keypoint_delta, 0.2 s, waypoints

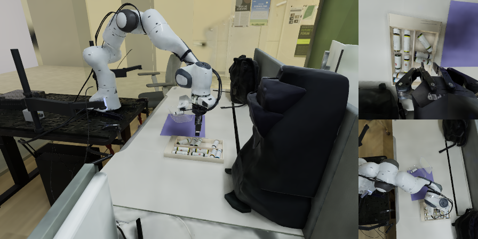R 93 489 940, -4 100 8, 8 -8 99, 31. Camera 570, 0 41 91, 100 0 0

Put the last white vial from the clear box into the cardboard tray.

R475499570505501495503499505
